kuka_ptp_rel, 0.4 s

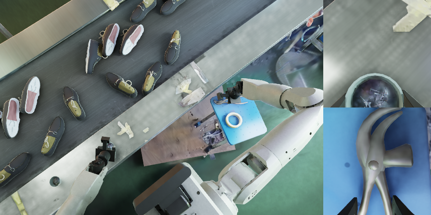R joints 23 -93 31 88 -32 -7 34, 298 -642 -54, 6 14 -99, 87 -50 -2, 34. L joints 51 56 -89 -112 72 32 -18, 492 103 28, 42 -42 -81, -71 -71 0, 50. Camera 158 -1 1404, 24 -19 -95, -62 -79 0

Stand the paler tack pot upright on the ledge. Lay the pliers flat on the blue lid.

R: PTP_REL {A1 -0.14, A2 -0.08, A3 -0.16, A4 -0.18, A5 -0.07, A6 0.47, A7 0.45}
R: GRIP(53.2)
L: GRIP(38.0)
